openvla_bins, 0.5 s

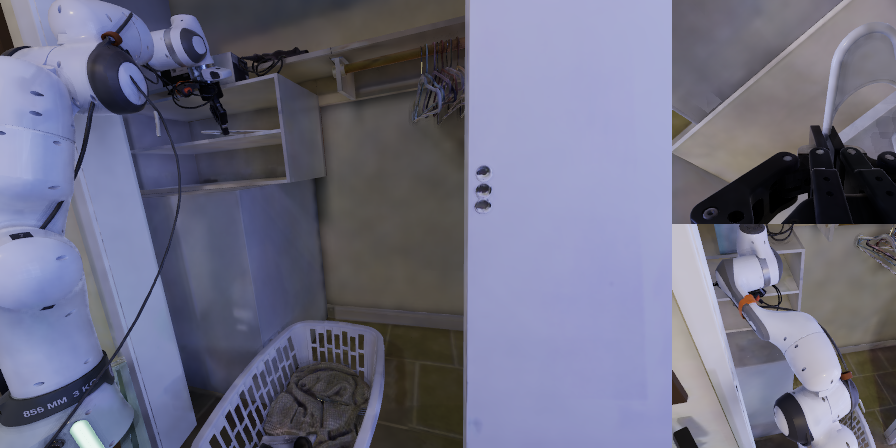R -419 -350 1008, 12 81 58, -58 -41 70, 6. Camera 849, -10 -97 -21

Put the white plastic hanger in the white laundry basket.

127 123 115 128 128 128 0
